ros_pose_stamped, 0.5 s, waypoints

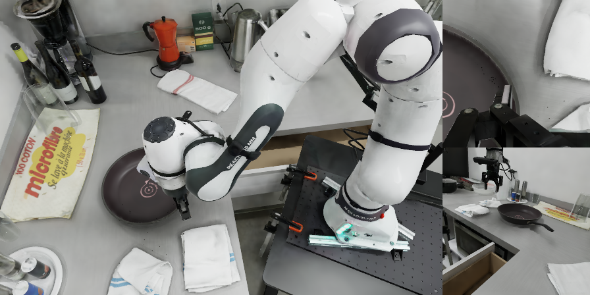R 468 200 168, -4 2 -100, -67 74 4, 80. Camera 220 507 976, 22 -55 -81, -93 -38 0
pose: {position: {x: 0.4679, y: 0.1996, z: 0.1678}, orientation: {x: 0.358, y: -0.934, z: -0.015, w: 0.016}}
gripper: {position: 0.0799}

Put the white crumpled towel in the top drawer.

pose: {position: {x: 0.4901, y: 0.2696, z: 0.1669}, orientation: {x: 0.271, y: -0.962, z: -0.007, w: 0.014}}
gripper: {position: 0.0800}
